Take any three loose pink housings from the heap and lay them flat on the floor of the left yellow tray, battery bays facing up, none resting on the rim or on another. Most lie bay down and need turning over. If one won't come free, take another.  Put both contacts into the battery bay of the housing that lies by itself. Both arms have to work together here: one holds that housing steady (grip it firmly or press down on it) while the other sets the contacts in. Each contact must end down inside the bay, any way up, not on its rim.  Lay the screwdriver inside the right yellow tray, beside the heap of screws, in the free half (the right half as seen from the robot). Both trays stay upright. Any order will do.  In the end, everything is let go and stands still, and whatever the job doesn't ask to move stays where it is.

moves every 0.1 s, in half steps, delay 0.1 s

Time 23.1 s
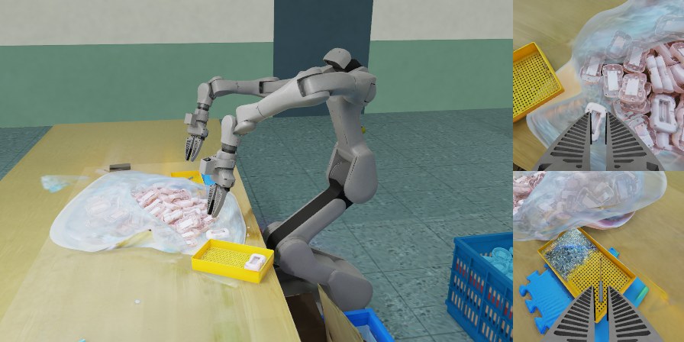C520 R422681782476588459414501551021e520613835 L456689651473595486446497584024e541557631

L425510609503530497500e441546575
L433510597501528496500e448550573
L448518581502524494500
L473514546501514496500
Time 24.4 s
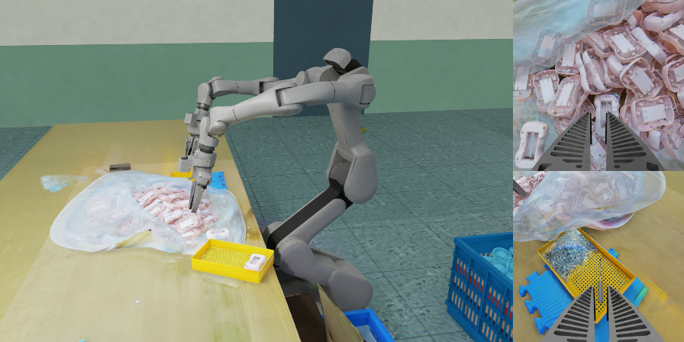C520 R421681782476588459414501551021e521614835 L438697672474596493463497593024e526571653

L499526497e497526503
L499518497e499522497
L504516495
L503510492
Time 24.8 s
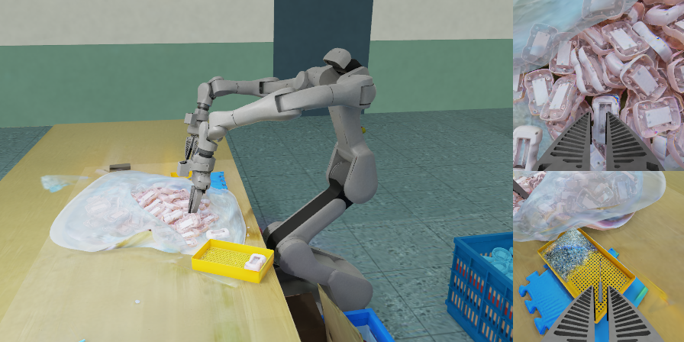C520 R421681782476588459414501551021e521614835 L437701673474596493464497593024e526575654

L501502496
hold
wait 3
R500500500500500500495 L501500498497500501495
R500500500500500500495 L499500497497500501495
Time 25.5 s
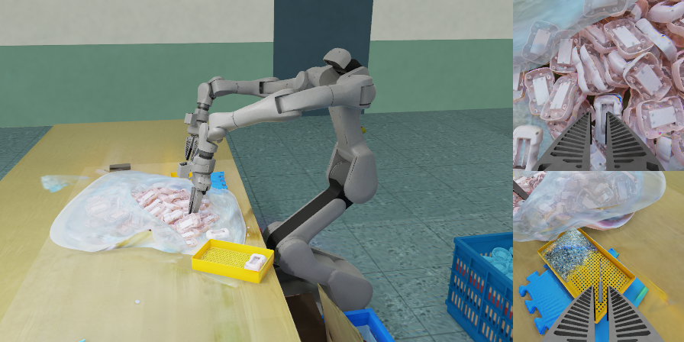C520 R421681782476588459414501551020e521614835 L438702672474596492464498593024e526575654

R500500500500500500493 L499498497500500500493
L499498496500500500493
L500500500500500500493
L499500502500500500494
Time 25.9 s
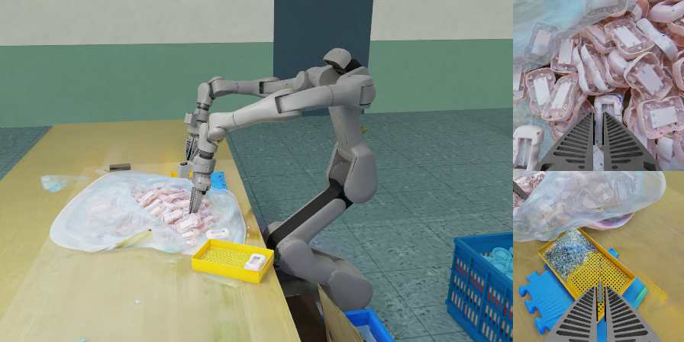C520 R421681782476588459414501551012e521614835 L438701672474596492464498593013e526575654

L497500501500500500495
L499500502500500500495
L501502503500500500495
L502502501500500500495
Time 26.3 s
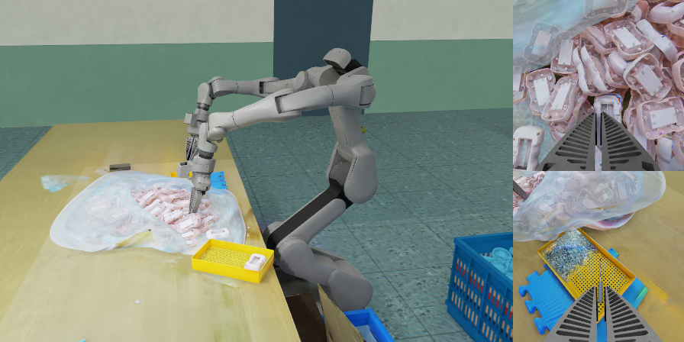C520 R421681782476588459414501551012e521614835 L438701672474596492464498593007e526575654

L501500498500500500495
L501500498500500500507
hold
hold
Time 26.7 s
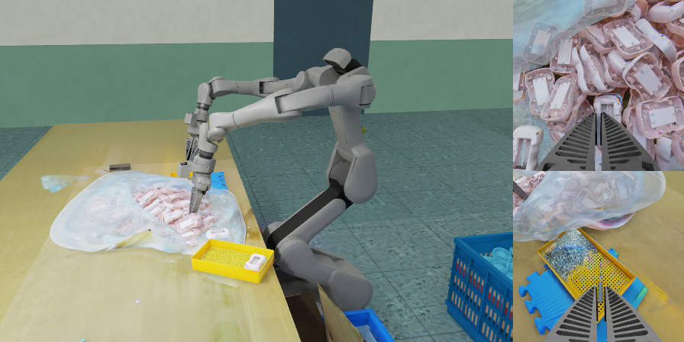C520 R421681782476588459414501551012e521614835 L438701672474596492464498593007e526575654

L510492497
L519486494
L526460492
L532438494
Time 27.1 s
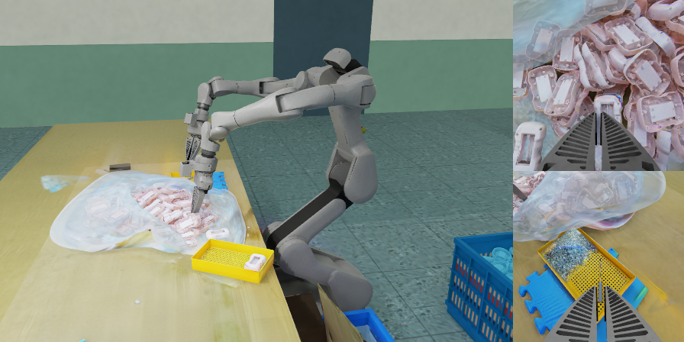C520 R421681782476588459414501551012e520614834 L442699672475596492464499593007e528571648

R504498472499504497500 L558430510499498502500
R509498444498508495500 L583434523499496502500
R511496415495510496500 L582454474499484502500
R514494401495512496500 L562472416497474503500
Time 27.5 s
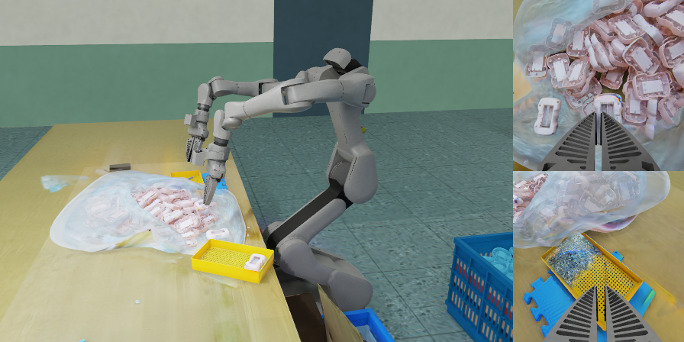C520 R423681774476588459417504556012e518617831 L456688673474596490461499592007e535563636

R518492385494514494500 L553488381497468503500
R518488379492514493500 L546492376497468503500
R522490374490512492500 L536494370494466504500e552482450
R511484387494516494500 L529494370494466504500e545480463
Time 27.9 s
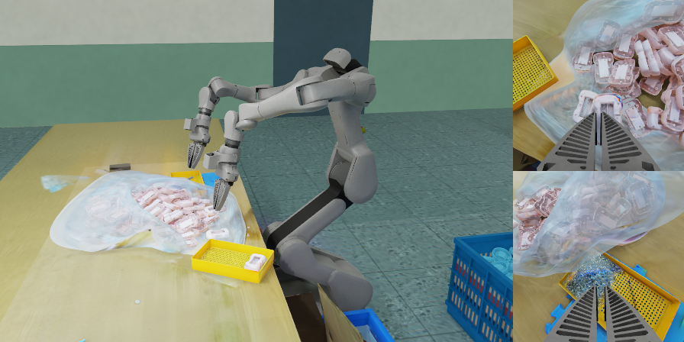C520 R428682751478587456422511562012e512620823 L466687648476595481441502581007e546560624

R508480384496520494500e451466465 L517490374495464507500
R511478374496522494500e453486447 L510492372495460507500
R514478360494522494500e455506429 L507498369494458504500
R517480351493522491500e460514422 L503502367494456504500
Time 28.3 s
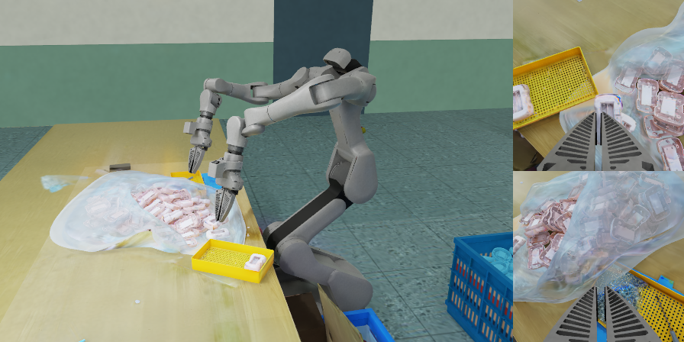C520 R430680734477587456430516569012e505618816 L469687623479594472422502563007e552559618

R521488346493520491500e463514419 L498506370494456504500
R518494349494518492500e468510423 L500516370494456504500
R510504365495512496500 L503554414496470501500
R501512384496506501500 L504584459498486499500
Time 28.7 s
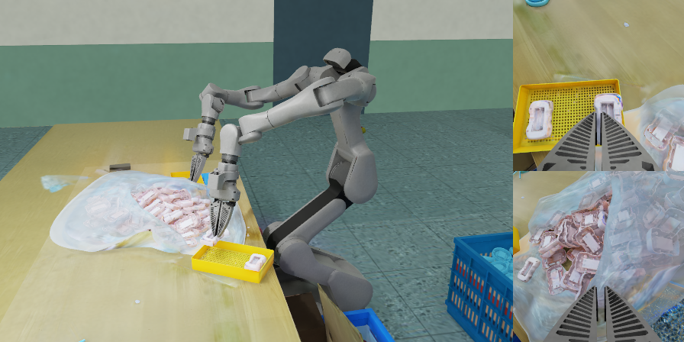C520 R434681707476587456438521576012e500620803 L468690599485592463408501539007e551563618

R505524402 L505578493
R504528417e487498448 L506560500
R500514453e489490477 L501530503
R489492483 L502512501
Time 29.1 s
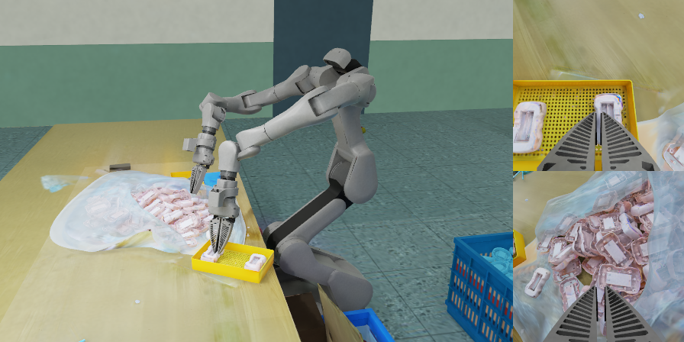C520 R437686691477586455439523576012e498622793 L469702598486592463407501537007e548569619

R490494499 Le501510496
R496500501
R496500501 L504506501
L504504501
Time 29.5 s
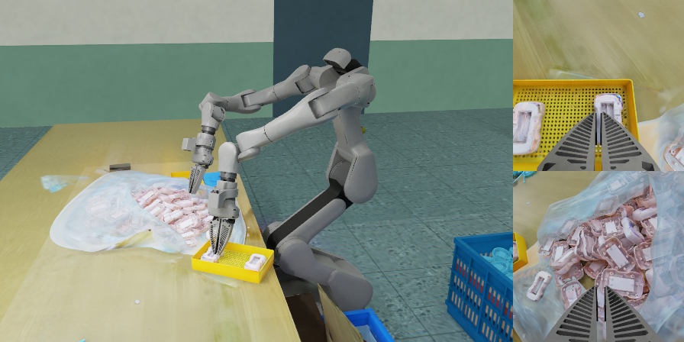C520 R436685691476586455439523576012e498621793 L468702598486592463407501537007e548570619

hold
hold
hold
hold
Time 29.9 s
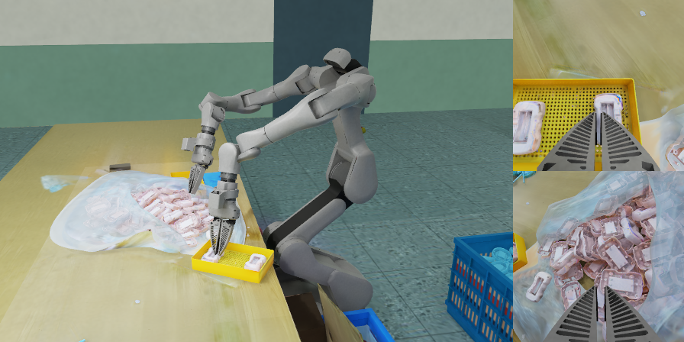C520 R435685691476586455439522576012e498621792 L469702598486592463407501537007e548570619

hold
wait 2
R494518492 L500500500500500500518
R491534484 L500500500500500500518
R495536479 L499480502500500500512
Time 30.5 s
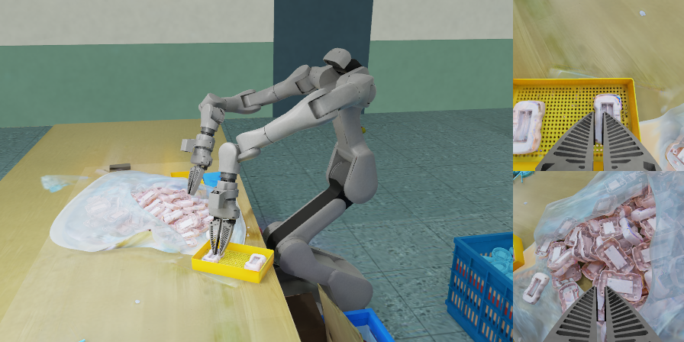C520 R434687690475586456439522576012e498622791 L469702598486592463407501537017e548570619

R497534480 L499462502
R499528485 L497432508501500503500
R500522487 L499416515505502504500
R501516492 L499422544522508516500
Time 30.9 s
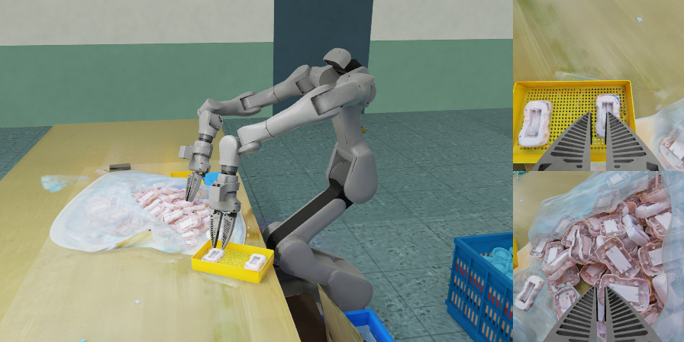C520 R432693687475586456439522576012e498623788 L470692600486592464408501538024e554565615

R502512494e497496501 L504434567537514526500
R503508497e496494505 L508450577547516529500
R498496499 L509458575549514530500
R501496498 L511464576549514530500
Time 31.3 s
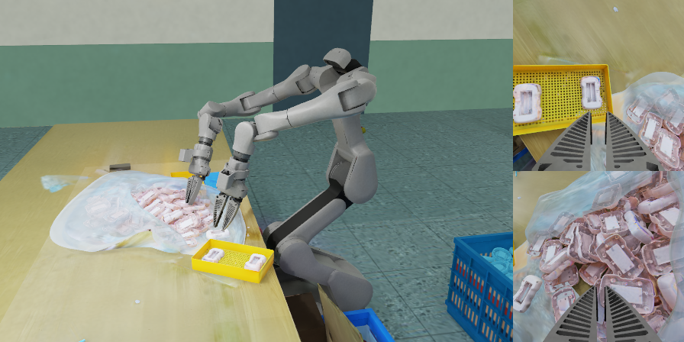C520 R432696686476586456439522576012e498623788 L470683613468594490414476545024e571561607

R503498499 L511464576549516530500
R503498497 L510464578549516530500
R503498497 L513468577547516528500
L515470577547516528500
